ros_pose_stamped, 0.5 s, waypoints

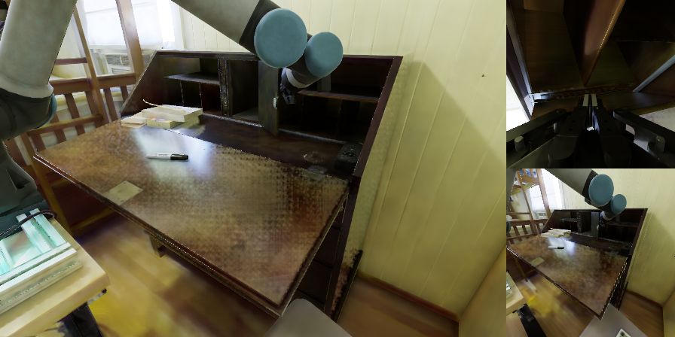R 679 -302 162, 63 68 -37, -25 -27 -93, 2. Camera -10 -704 296, 70 53 -47, 60 -80 -1
pose: {position: {x: 0.6787, y: -0.3023, z: 0.1619}, orientation: {x: -0.770, y: 0.305, z: -0.205, w: 0.522}}
gripper: {position: 0.0015}

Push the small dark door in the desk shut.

pose: {position: {x: 0.6544, y: -0.2831, z: 0.1646}, orientation: {x: -0.771, y: 0.303, z: -0.207, w: 0.520}}
gripper: {position: 0.0000}
